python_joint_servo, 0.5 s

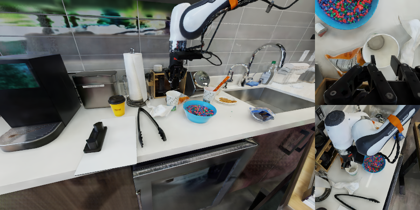R joints 12 33 12 -92 -8 125 35, 639 264 166, -1 1 -100, 16 99 1, 36. Camera 186 667 370, 74 -47 -49, -54 -84 0
arm.servo_j([0.214, 0.580, 0.210, -1.599, -0.133, 2.180, 0.608])
arm.gripper.move(0.036)

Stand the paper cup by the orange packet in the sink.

arm.servo_j([0.221, 0.584, 0.199, -1.591, -0.132, 2.179, 0.609])
arm.gripper.move(0.035)
